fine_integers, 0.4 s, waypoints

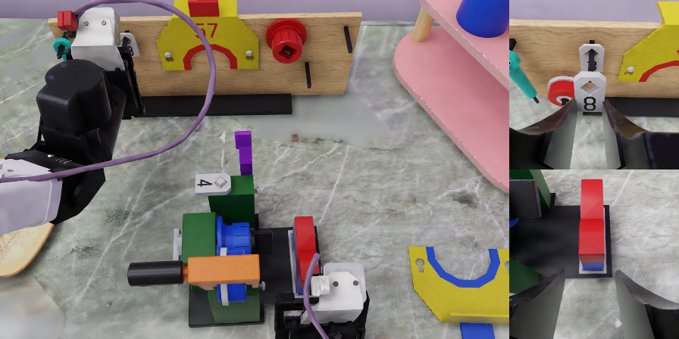R 186 -77 71, 93 5 -35, 5 -100 -1, 53. L 490 194 163, 98 2 -18, 3 -100 1, 27. Camera 5 -10 706, 51 1 -86, 1 -100 -1
18561,-7664,7150,-25560,-541,-17669,5326,48997,19355,16336,-24079,-379,-20016,2743

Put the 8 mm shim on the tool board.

18564,-7650,7174,-25567,-546,-17671,5410,49727,19291,16142,-23953,-360,-20162,1556
